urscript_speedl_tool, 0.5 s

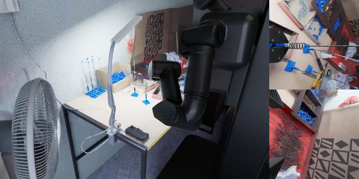R 354 476 1518, -79 58 20, 24 1 97, 108. L 187 534 1078, 17 65 74, 99 -9 -14, 8. Camera 626, 0 47 88, 100 -1 0

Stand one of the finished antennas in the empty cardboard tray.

speedl(in_tool([0.000, 0.000, 0.000, 0.00, 0.00, 0.00]), a=5) # right
rq_move(0) # right
speedl(in_tool([0.059, -0.035, 0.076, 0.16, 0.03, -0.14]), a=5) # left
rq_move(255) # left
